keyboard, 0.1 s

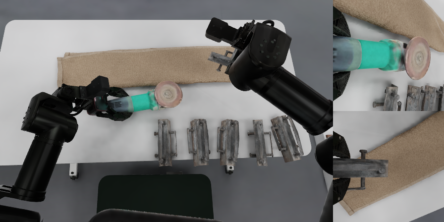R 254 712 405, 3 96 27, 41 -26 87, 34. L -98 836 292, 70 69 16, 22 0 -98, 59. Camera 858, 4 95 31, 100 -4 0

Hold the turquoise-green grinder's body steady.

R> d9 f4 w8 i1 e4 j2 x34 L> x42
